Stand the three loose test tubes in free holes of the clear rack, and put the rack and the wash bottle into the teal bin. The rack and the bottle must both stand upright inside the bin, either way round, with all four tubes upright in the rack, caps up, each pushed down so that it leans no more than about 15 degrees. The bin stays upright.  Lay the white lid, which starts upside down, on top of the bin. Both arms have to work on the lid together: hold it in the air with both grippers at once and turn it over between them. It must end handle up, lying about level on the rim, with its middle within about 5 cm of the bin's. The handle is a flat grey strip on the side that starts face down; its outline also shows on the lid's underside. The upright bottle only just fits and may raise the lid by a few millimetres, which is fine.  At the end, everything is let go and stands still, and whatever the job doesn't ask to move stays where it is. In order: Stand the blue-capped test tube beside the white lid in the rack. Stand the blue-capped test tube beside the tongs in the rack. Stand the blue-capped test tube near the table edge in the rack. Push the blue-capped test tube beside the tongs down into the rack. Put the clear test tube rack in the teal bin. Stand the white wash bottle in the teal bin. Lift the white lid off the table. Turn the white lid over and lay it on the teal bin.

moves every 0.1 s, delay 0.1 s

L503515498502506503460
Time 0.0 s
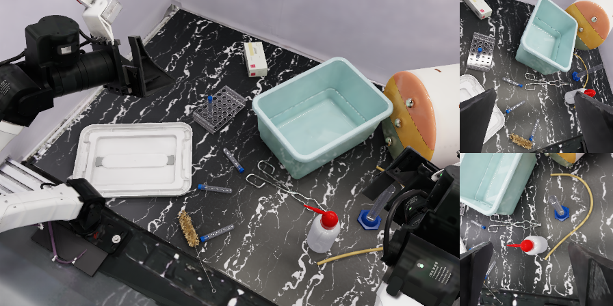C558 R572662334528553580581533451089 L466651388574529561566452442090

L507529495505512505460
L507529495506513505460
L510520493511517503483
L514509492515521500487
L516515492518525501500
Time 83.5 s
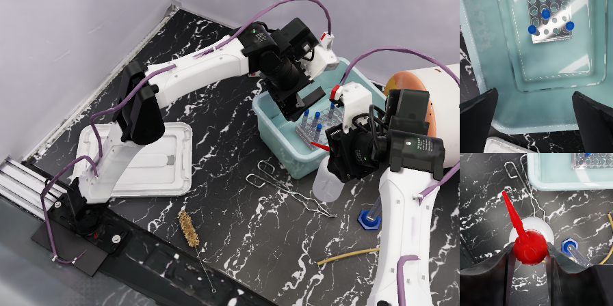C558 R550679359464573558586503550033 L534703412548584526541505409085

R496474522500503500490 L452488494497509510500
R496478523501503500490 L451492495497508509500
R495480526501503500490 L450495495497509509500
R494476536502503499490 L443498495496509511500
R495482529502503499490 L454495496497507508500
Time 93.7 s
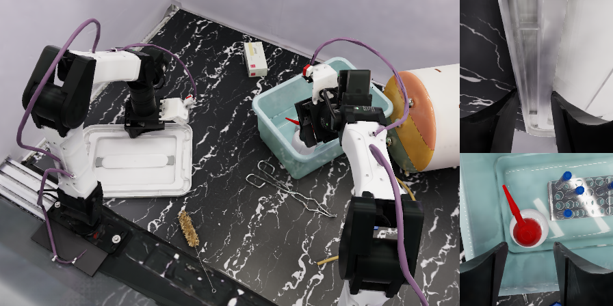C558 R545705396469572562590501544054 L437741419500600499504499400037

R486444468502502523500 L492453501492496500490
R485455467502504525500 L496453495492493498490
R484467469501504526500 L503454492492490496490
R481481470498503525500 L509456493494488494490
R482488475498503524500 L515455495496487492490
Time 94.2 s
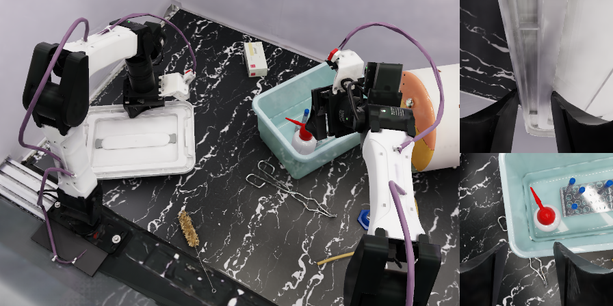C558 R545685387459561568590517540054 L439725425502600499509499400037

R485487479499503524500 L519456496498486491490
R487485480501504523500 L522456495499486490490
R488485485502502518500 L517467493498489492490
R488486486502502518500 L521468492499489492490
R487486487502502519500 L523468493500488491490
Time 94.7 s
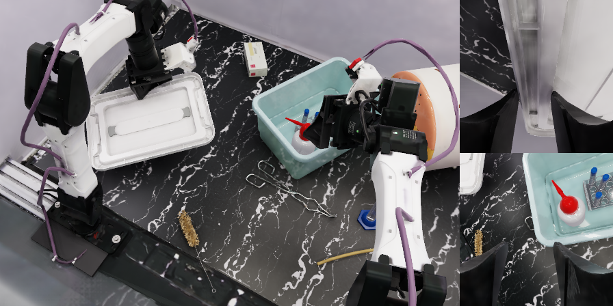C558 R543681379451552570587537534054 L445711428511599503524500403037

R488489484501503521500 L529462496502486489490
R490491487501502517500 L524468496502488490490
R489489489502502517500 L526468493502488490490
R488489490502502518500 L528469491502487490490
R487491488501502521500 L533464491504486488490
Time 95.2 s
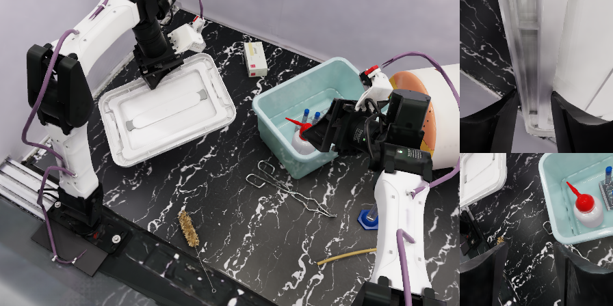C558 R542677375447542574581551530054 L454701428518598509536502407037

R487490489501503522500 L538462489505485486490
R487489491502503522500 L538463487506484486490
R487489493502503522500 L539462485506484485490
R487489495502502522500 L539461481507486485490
R486488496503502522500 L538460479509488485490
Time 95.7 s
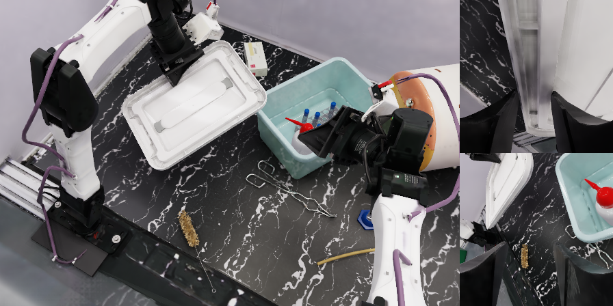C558 R539675371444530577570568524054 L468693424525596515550500413037

R486489497503502520500 L535460479510490485490
R488490497503501516500 L526462486511492487490
R489489499503500514500 L521465489510493487490
R491491499503500513500 L518469492510493488490
R491495498502500512500 L518470493510494488490
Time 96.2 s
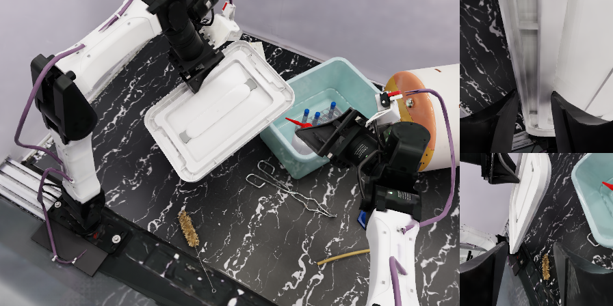C558 R537673371444518581557579522054 L479689415531593519555499417037

R490498497501500511500 L516471493510495489490
R491497497501499509500 L514473494509496489490
R491497498502499507500 L510475496508496490490
R491498498502499506500 L509476498508496490490
R491500497501499506500 L508477498508497491490
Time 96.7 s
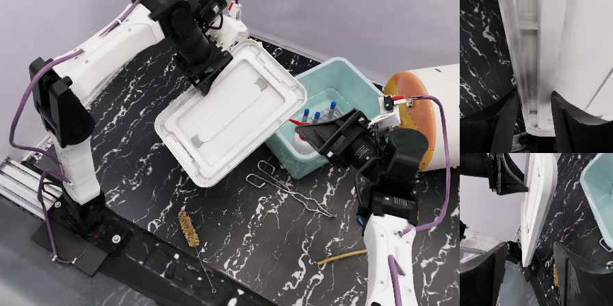C558 R536671371444511582549584522054 L485686411533592523558499419036

R491501497500499506500 L508477498508497491490
R492501497500500506500 L508477498507498491490
R492502497501499504500 L506478500507498491490
R493503497501499503500 L505478502507498491490
R494503498 L503478503507498491490
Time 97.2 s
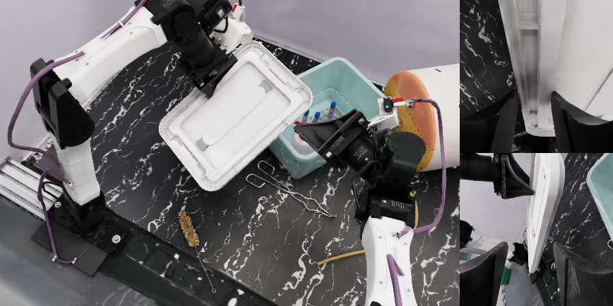C558 R536671371443508582545586523054 L487686409534591524559499419036

R494503498 L503478504507498491490
R495503498 L503478504507499491490
R497501499 L503478504507499491490
L502480503507499492490
L501486502505499494490
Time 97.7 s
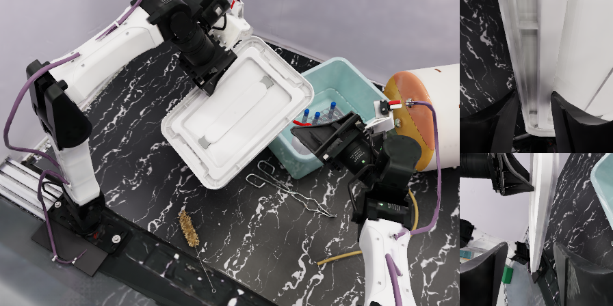C558 R534671371442507581543587523054 L487683409537589527560499420036

L501495502502499498490
L502504502
L501508502
L501508501
L501508501
L501507501
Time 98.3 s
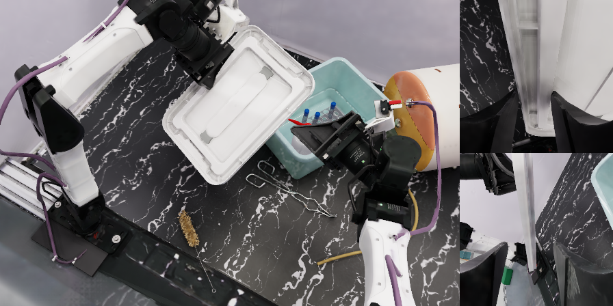C558 R534671371443506582544587524054 L487678410541585531561500420036

L501505501
L500502500
hold
L499499499
L499498499
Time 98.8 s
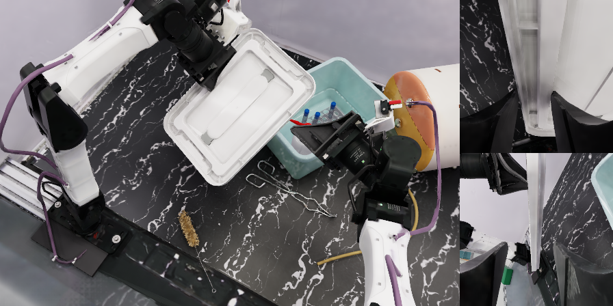C558 R534671371443506582544587524054 L488680410540587530561500420036

L499498499
L499498499
L499498499
L499498499
L499499499
L499498499
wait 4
L500498500
R493502513 L500498500
R486503524499500500500 L500498500
R486503527 L500498500
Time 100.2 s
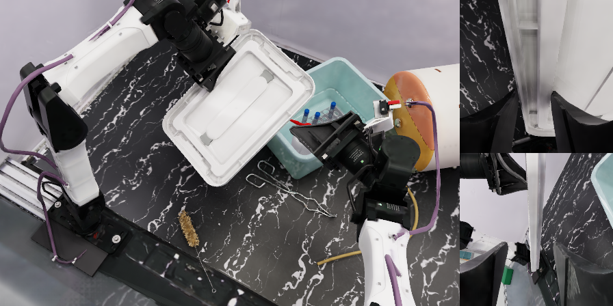C558 R532672371442508581543587523054 L487681410539587530561500420036

R489496530 L500498500
R493487528505503499500 L500498500
R493482527507503499500
R495482521507502500500
R497483519506502500500
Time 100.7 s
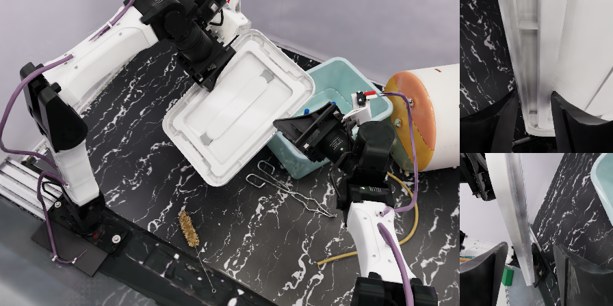C558 R526677379441512580543588518054 L487681410539587530561500420036

R498482517506502500500
R497481517506501500500
R496482516506501500500
R497484516506501500500
R497484516506501500500
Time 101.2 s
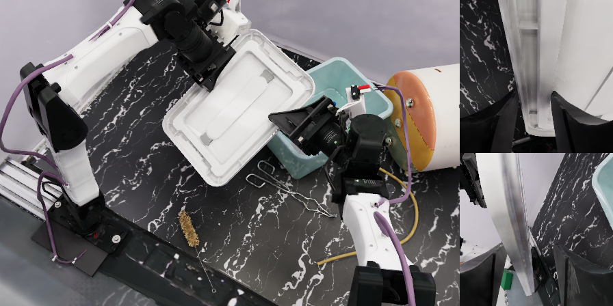C558 R524677383442512580544588518054 L487681410539587530561500420036

R497483516506501500500
R498482514506501500500
R500482511507501500500
R501482509506501501500
R501483508506501501500
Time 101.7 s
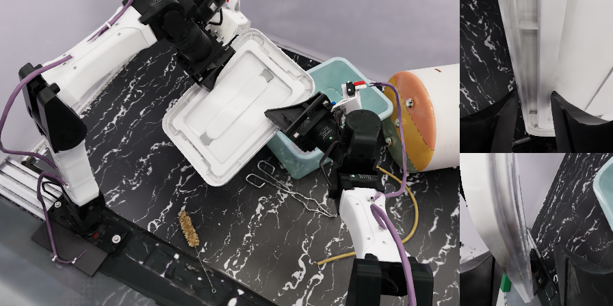C558 R523677385442512581544588518054 L487680410540587530561500420036

R501484508506501501500
R501484508506500500500
R501485507505500500500
R501489504504500500500
R500494501
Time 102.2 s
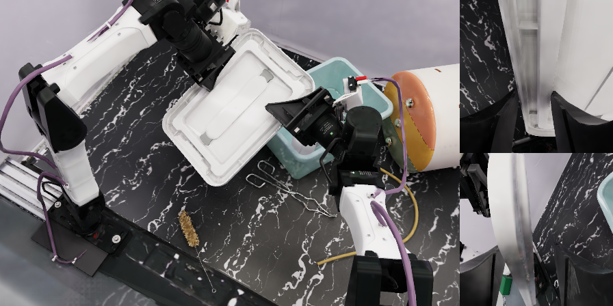C558 R523674387442508581544587522054 L487680410540587530561500420036

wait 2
R500502499
R500502500
R500502500
R500502500
R500502500
R500502500
R500502500
R500502500
R500502500499500500460
R500502500499500500460
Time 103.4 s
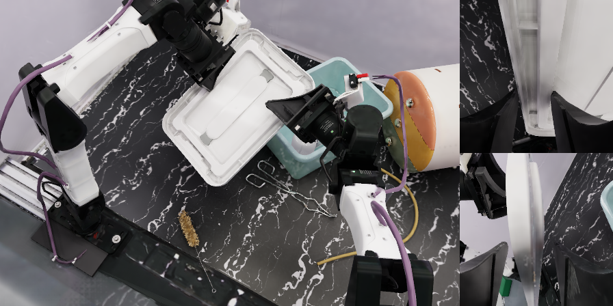C558 R523673387442507582543587523049 L487680410540587530561500420036

R500502500499500500460
R500502499499500500483
R500500499500499500486
R500500499500499500486
R500500499500499500486
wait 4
R499495499502501497490 L501497501502501497490
R498489498504501494490 L501493501505501494490
R498478496509502488490 L502486503509501488490
